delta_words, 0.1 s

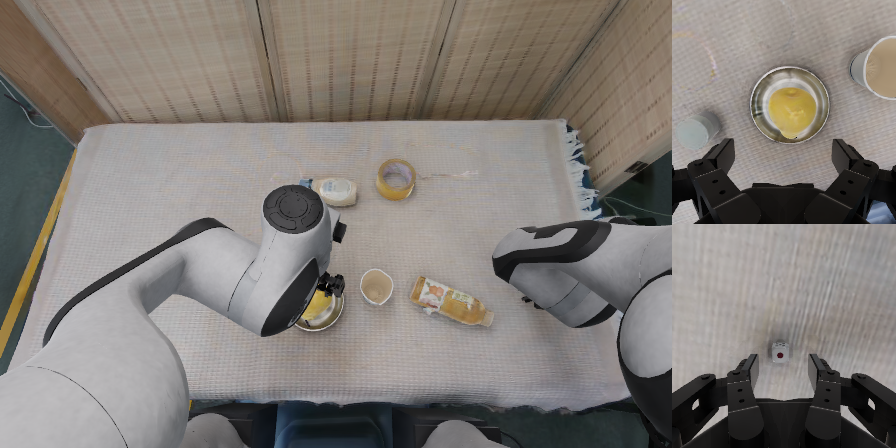R 427 843 204, -1 100 2, 19 2 -98, 45. L -59 714 179, -3 100 -2, 93 2 -37, 85. Camera 879, 0 92 39, 100 0 0

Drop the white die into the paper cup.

R right 4 down 11 away 3 tipnear 1 close 4 L left 72 up 28 away 4 tipaway 1 cw 1 tipright 2 open 1
